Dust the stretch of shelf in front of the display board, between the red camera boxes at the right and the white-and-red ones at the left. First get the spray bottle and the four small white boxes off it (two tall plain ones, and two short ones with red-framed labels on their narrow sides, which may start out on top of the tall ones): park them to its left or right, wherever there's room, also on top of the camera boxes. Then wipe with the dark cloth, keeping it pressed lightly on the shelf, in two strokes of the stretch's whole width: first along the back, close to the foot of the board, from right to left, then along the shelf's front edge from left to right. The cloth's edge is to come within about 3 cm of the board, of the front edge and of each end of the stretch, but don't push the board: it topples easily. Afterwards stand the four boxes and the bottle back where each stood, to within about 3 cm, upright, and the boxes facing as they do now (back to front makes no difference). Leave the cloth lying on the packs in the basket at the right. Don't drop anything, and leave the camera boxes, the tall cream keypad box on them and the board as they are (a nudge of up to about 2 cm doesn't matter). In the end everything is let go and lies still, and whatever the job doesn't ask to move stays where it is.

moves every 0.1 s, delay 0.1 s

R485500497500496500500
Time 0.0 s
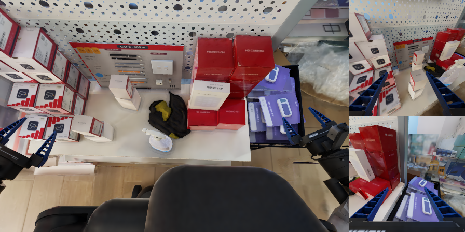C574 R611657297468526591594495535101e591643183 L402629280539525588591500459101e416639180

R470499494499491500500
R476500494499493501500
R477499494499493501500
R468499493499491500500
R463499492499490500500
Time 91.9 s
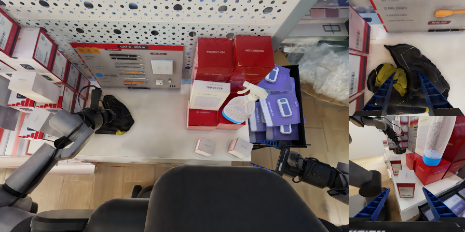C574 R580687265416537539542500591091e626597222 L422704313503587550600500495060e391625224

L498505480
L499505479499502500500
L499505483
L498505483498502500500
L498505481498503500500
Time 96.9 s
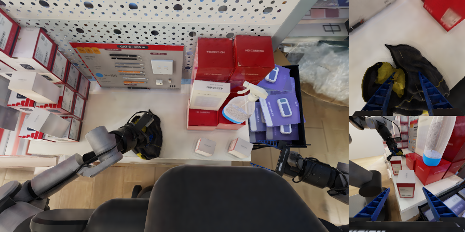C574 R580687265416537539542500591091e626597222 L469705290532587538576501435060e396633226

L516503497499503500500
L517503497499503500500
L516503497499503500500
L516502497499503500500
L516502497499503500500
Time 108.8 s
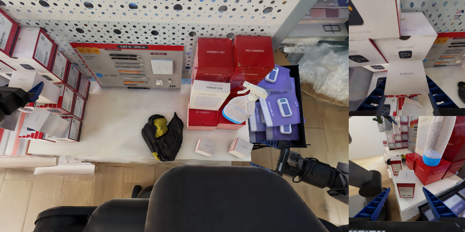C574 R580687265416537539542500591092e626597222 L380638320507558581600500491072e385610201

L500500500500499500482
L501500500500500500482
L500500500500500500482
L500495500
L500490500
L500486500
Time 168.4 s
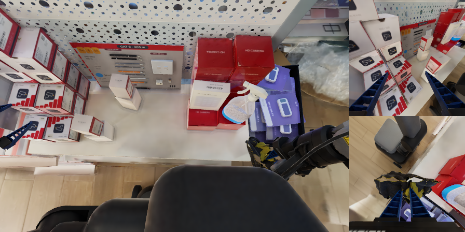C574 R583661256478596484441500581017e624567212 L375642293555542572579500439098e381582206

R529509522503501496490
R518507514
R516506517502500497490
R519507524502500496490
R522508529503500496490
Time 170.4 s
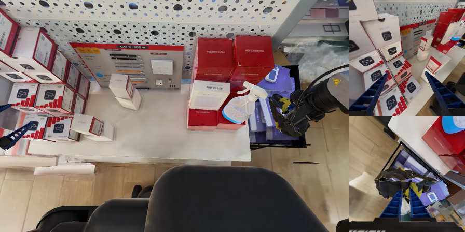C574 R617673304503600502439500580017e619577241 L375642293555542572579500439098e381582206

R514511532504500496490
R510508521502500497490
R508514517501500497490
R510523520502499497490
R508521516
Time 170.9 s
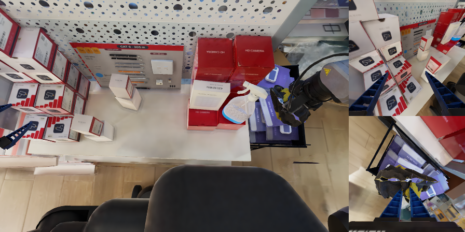C574 R622678317509599507439500579017e615583250 L375642293555542572579500439098e381582206

R505525505
R501532501
R500535497
R501533497
R502532497
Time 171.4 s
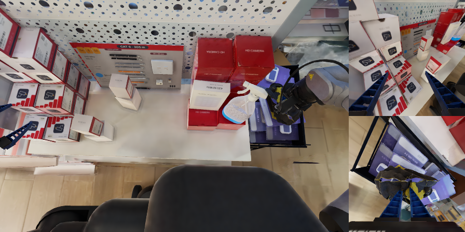C574 R623692320510599508438500579017e611591255 L375642293555542572579500439098e381582206

R501527498
R501521498
R500513497
R498506497
R501501500500501499540
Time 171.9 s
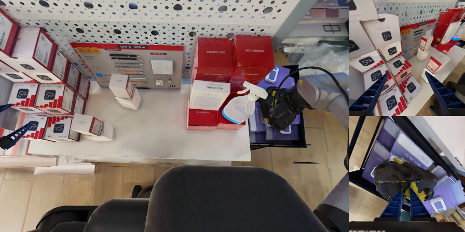C574 R624702320510599508438500579017e608598257 L375642293555542572579500439098e381582206

R501501500500501499540
R500500500500499500535e502503497
R500500500501499500515e503503497
hold
hold
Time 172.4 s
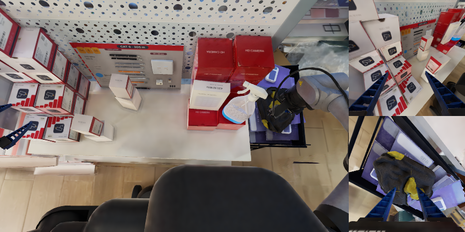C574 R624702319510599508439500579058e609599256 L375642293555542572579500439098e381582206

hold
hold
R501484500500500500505
R500468499499500500505
R500456503501500500506
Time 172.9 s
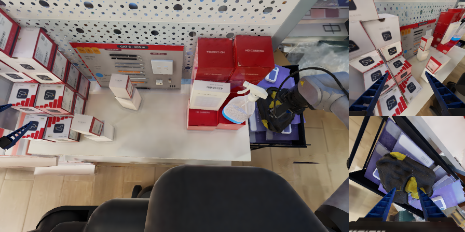C574 R624698319510599507439501579061e610596256 L375642293555542572579500439098e381582206

R499453504
R500471503
R499490503
hold
hold
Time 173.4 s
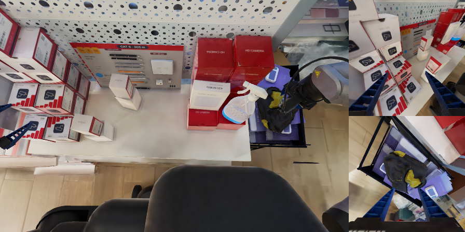C574 R624685319510599508439500579065e613588252 L375642293555542572579500439098e381582206

hold
R498500499500501501500e500501500
R492503494499503505500e502502497
R483506486497507510500e505504494
R476507480496510514500e508505490
R470506477496512518500e510505486
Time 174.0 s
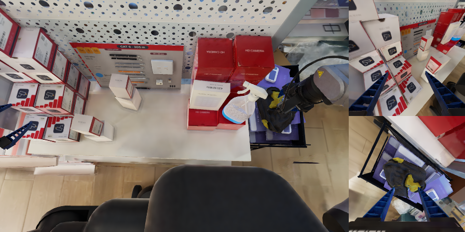C574 R619686316501600506445496583065e614589251 L375642293555542572579500439098e381582206

R465501475496515521500e512505482
R462494475495517523500e513504479
R461486476495517525500e513503478
R462478480495517526500e512501477
R464469483495517526500e511499477
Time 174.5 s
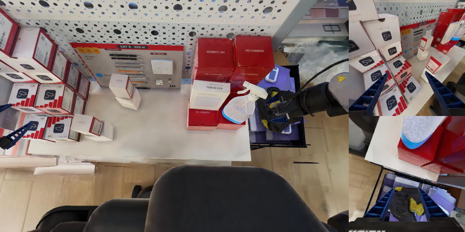C574 R598682305460592504476485596065e620591241 L375642293555542572579500439098e381582206

R466460487495516526500e511497476
R471453490495514525500e509495477
R475449493496513524500e508493478
R479446495496512522500e507491479
R483446495496510521500e505489481
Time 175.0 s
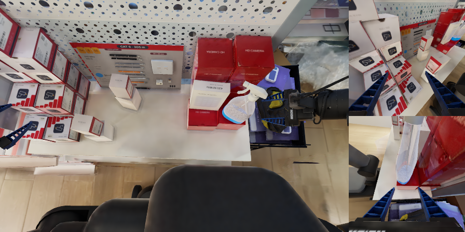C574 R581658301425565514509489599065e624588230 L375642293555542572579500439098e381582206

R485448497497508519500e504489484
R488452497498506516500e503489487
R490458497498504513500e502490490
R492466497498503511500e501492493
R494475498499502508500e500494495
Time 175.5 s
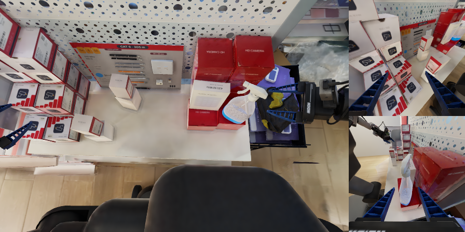C574 R573630300410538523524498597065e626583223 L375642293555542572579500439098e381582206

R497486498499501504500e500496497
R499495499e500499499
hold
hold
hold
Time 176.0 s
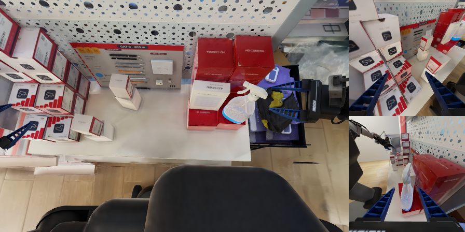C574 R573627300409535523525500597065e626582222 L375642293555542572579500439098e381582206

hold
R490503502
R480507505
R474508505
R474508505
R484505503
R489503502
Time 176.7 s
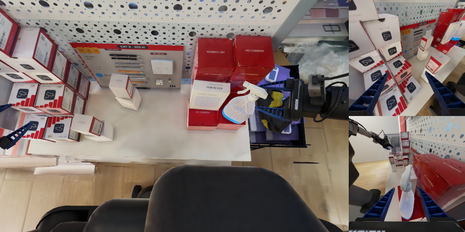C574 R563630302409535523525500597065e626585223 L375642293555542572579500439098e381582206

R489504503
R492503502
R497501501
R500500501500500500460
R500500501500500500460
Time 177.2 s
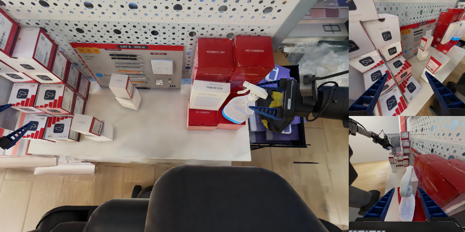C574 R560631303409534523525500597052e626586224 L375642293555542572579500439098e381582206

R500501501500500500460
R500501500500500500476
R501501500500500500481
R501500500500500500481
R500500500500500500481
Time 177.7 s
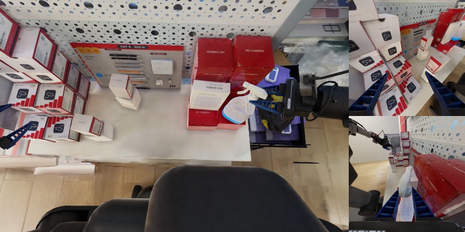C574 R560631303409534523525500597030e626586224 L375642293555542572579500439098e381582206

R500493500
R500487500
R500480500
R499477500
R499485501
R498493500
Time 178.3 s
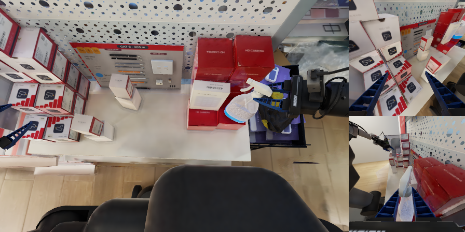C574 R560625303409535523525501597030e626582223 L375642293555542572579500439098e381582206

R498497500
R499497500
R499497501
R499497501
R500498501
hold
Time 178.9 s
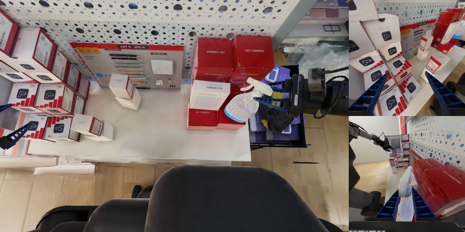C574 R560624303409535523525500597030e626581223 L375642293555542572579500439098e381582206

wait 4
R495501486
R490502473500498499490
R482507469498497498490
R476506474
R472505475499498499490
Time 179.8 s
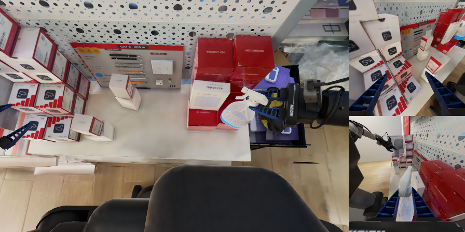C574 R554624295409534522523499597030e625573219 L375642293555542572579500439098e381582206

R470507479499497499490
R468506483499497500490
R466504485500497500490
R479501490
R478502492500498501490
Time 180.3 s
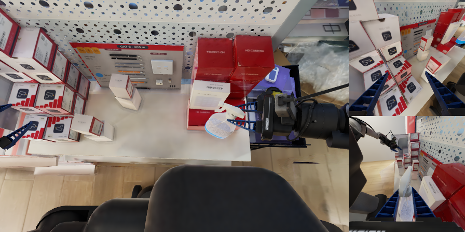C574 R538626286408535518519500598030e624570219 L375642293555542572579500439098e381582206

R471505492500498500490
R464503487501496501490
R478500492501497501490
R478503493
R472508492501498500490
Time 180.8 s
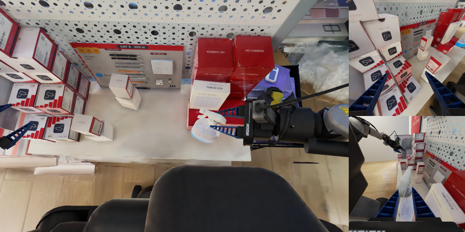C574 R526628283407535515516501599030e626579221 L375642293555542572579500439098e381582206

R465507487501496501490
R478504493
R478506494501498501490
R473513495500498500490
R467514490500496500490
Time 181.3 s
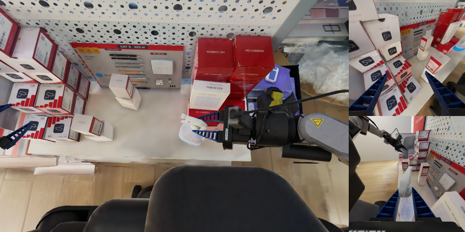C574 R513632280407534512513500599030e625589228 L375642293555542572579500439098e381582206

R479508494
R480509495
R474517497500498500490
R468519493500496501490
R481511497
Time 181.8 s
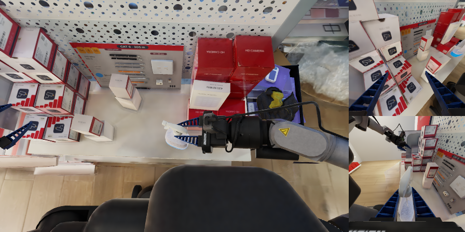C574 R499639277406534508508501600030e620597238 L375642293555542572579500439098e381582206

R482512497
R476519499501498499490
R470522496500497499490
R482512498
R489516497501498500490
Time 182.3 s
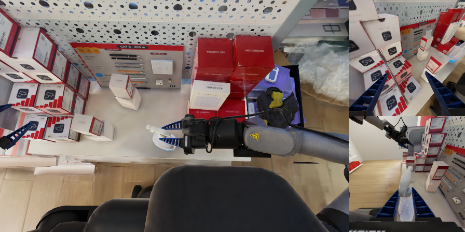C574 R488647276406534505506501600030e613603249 L375642293555542572579500439098e381582206

R488525499
R492525498
R497518499
R500509500
R500503499
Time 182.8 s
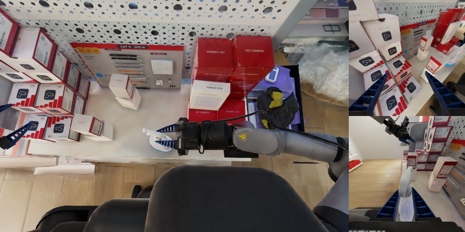C574 R484656276406534504504500600030e609610252 L375642293555542572579500439098e381582206

R500501499500500500537
R500501499500500500537
R500501499500500500528
R500501499500500500509
hold
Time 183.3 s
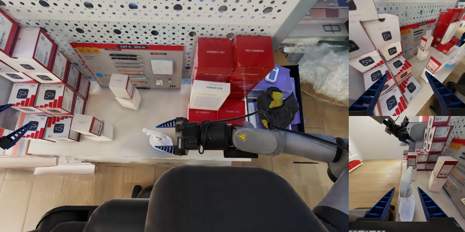C574 R484657276406534504504500600065e610610250 L375642293555542572579500439098e381582206

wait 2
R512496500
R525492500
R532488501500500500524
R533486500500500500524
R533486501500501500513
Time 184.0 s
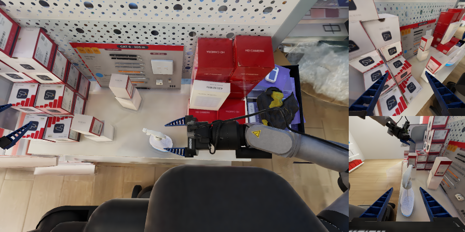C574 R494653275406534503503500600081e615608243 L375642293555542572579500439098e381582206

R538479501499501500514
R542472500499501500513
R537472501500501499508
R531476500
R517486500
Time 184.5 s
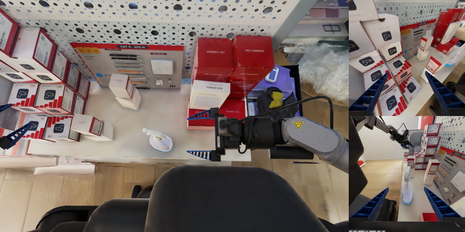C574 R512640275406534503504500600100e624597229 L375642293555542572579500439098e381582206

R505497500
hold
hold
hold
hold
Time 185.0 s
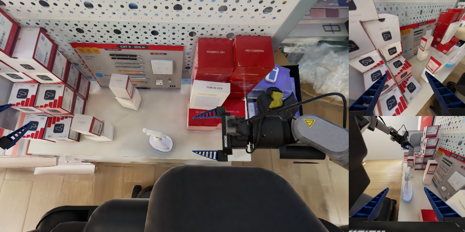C574 R515638275406534504504500600100e625593227 L375642293555542572579500439098e381582206

hold
hold
hold
hold
hold
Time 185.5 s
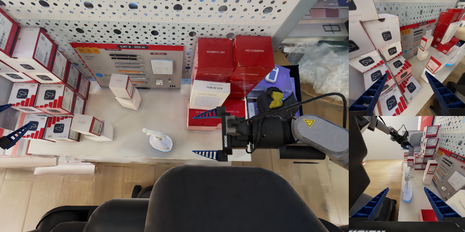C574 R515638275406534504504500600100e625593227 L375642293555542572579500439098e381582206

hold
hold
hold
hold
hold
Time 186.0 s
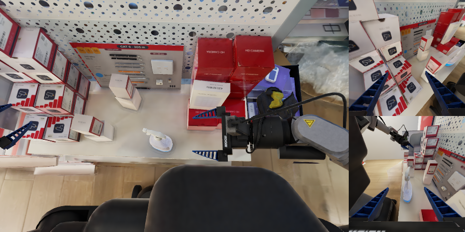C574 R515638275406534504504500600100e625593227 L375642293555542572579500439098e381582206

done
